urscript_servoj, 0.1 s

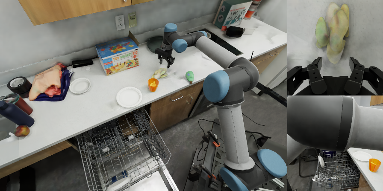R joints -223 -43 50 -98 -90 -120, 679 -448 77, 1 0 -100, 97 -23 1, 58. Camera 438 382 810, 27 -53 -80, -89 -45 0
servoj([-3.8912, -0.7519, 0.8788, -1.7057, -1.5677, -2.0902])
rq_move(81)

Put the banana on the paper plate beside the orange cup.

servoj([-3.8951, -0.7294, 0.9325, -1.7743, -1.5677, -2.0899])
rq_move(80)
